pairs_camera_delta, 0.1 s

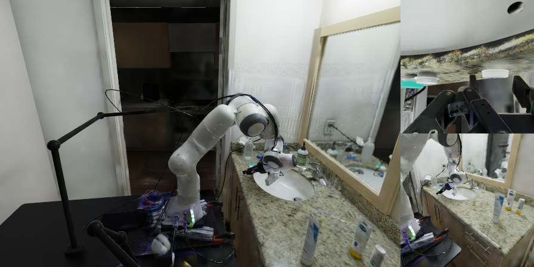R 309 250 1373, -57 31 76, -73 22 -64, 49. Camera 704, 0 -95 -33

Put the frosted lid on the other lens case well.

position x=+1 y=-5 z=-2 rotation rx=-1.4 ry=+1.2 rz=-0.5 grip=+1
